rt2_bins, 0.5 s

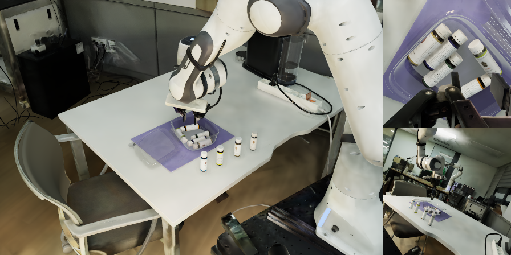R 594 107 118, 19 -10 -98, 75 66 8, 40. Camera -307 679 836, 69 -44 -58, -54 -84 0

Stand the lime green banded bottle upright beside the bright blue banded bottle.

0 153 108 119 152 92 186 139
